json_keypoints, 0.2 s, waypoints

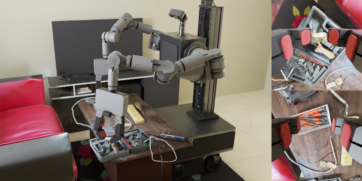R 474 -245 108, -1 -1 -100, -99 17 1, 106. L 623 373 88, 9 0 -100, 61 -79 6, 19. Camera 936 1683 870, -32 -88 -34, -94 34 0
{"right": {"points": [475.0, -244.7, 228.3, 536.1, -256.3, 107.9, 412.0, -234.6, 108.8]}, "left": {"points": [611.7, 372.6, 207.4, 634.8, 357.4, 89.0, 611.2, 388.3, 86.8]}}

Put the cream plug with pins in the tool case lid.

{"right": {"points": [475.0, -244.7, 228.2, 536.0, -256.4, 107.8, 412.1, -234.7, 108.7]}, "left": {"points": [615.2, 378.7, 209.0, 636.6, 367.6, 90.5, 619.1, 391.8, 88.9]}}
